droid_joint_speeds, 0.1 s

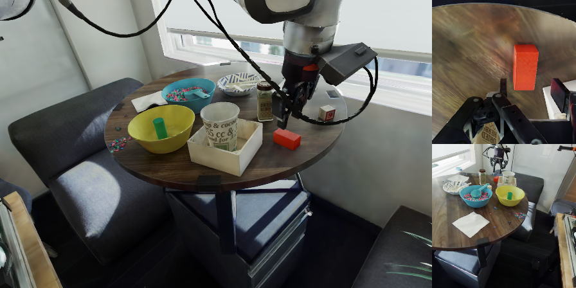R joints -20 46 -12 -65 17 107 -123, 674 -313 71, 0 14 -99, -100 2 0, 55. Camera 233 -571 383, 51 62 -59, 71 -69 -11

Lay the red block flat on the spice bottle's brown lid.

[0.00, 0.02, 0.00, 0.01, 0.00, 0.02, 0.00, 0.38]
